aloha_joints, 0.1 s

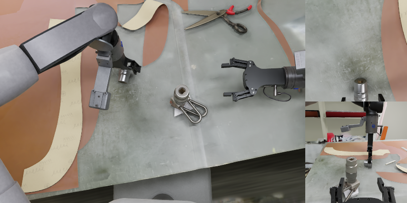R joints 85 69 -116 -82 89 -30 75, 386 -169 140, -1 100 -7, 100 1 0, 69. L joints -112 27 126 -84 5 -49 -53, 449 116 52, 2 -5 -100, 19 98 -4, 70. Camera 154 6 867, 24 3 -97, 0 -100 -3
[-1.963, 0.465, 2.201, -1.465, 0.087, -0.856, -0.921, 0.99, 1.481, 1.196, -2.028, -1.425, 1.551, -0.532, 1.310, 0.98]

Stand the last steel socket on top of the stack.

[-1.917, 0.458, 2.200, -1.454, 0.130, -0.835, -0.892, 0.98, 1.481, 1.196, -2.028, -1.425, 1.551, -0.532, 1.310, 1.00]
